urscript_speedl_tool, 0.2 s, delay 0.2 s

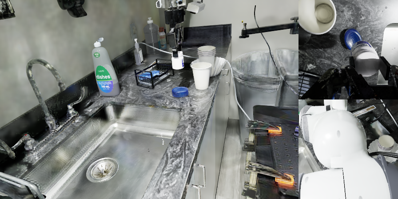R 80 232 806, -1 100 -2, -38 -2 -93, 44. Camera 428, -7 47 88, 99 15 0

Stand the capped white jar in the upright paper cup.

speedl(in_tool([0.079, -0.095, 0.001, -0.01, 0.00, 0.00]), a=5)
rq_move(242)
